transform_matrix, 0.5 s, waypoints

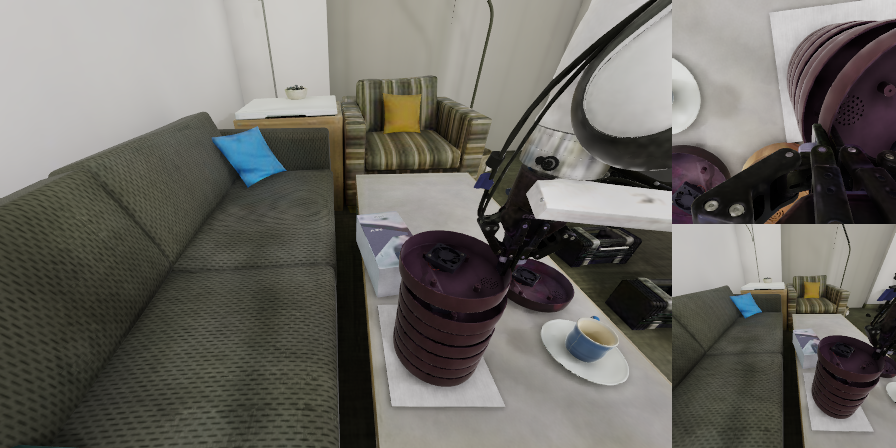R 533 159 242, 1 7 -100, 33 94 7, 4. Camera 264 472 547, 82 -13 -55, -17 -98 -3
matrix: -0.943 0.332 0.011 0.533 0.332 0.941 0.066 0.159 0.011 0.066 -0.998 0.242; gripper: 0.004

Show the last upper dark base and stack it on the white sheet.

matrix: -0.939 0.342 0.019 0.529 0.343 0.937 0.068 0.152 0.005 0.070 -0.998 0.237; gripper: 0.000
